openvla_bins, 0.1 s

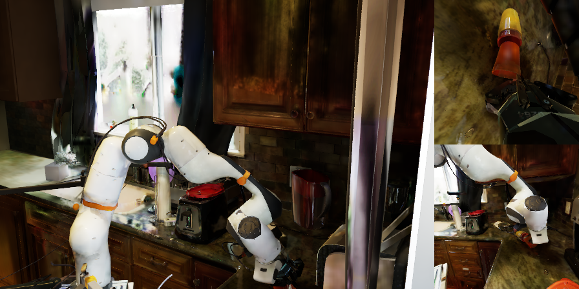R 253 456 1332, 47 67 58, 83 -55 -4, 3. Camera 810, 0 -98 -22

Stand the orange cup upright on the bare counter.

128 126 127 127 128 128 0
